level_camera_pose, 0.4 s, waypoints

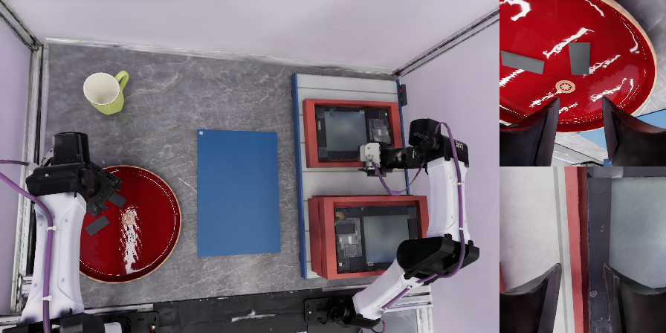R 537 810 136, -52 85 5, -2 -8 100, 44. L -159 817 28, -3 100 1, 54 0 84, 44. Camera 900, 23 96 13, 97 -23 0
R634703284448585505498492600044 L460704257497600501554500584044

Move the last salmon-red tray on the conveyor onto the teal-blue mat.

R635707283450587499496498600045 L460704257497600502555500584044
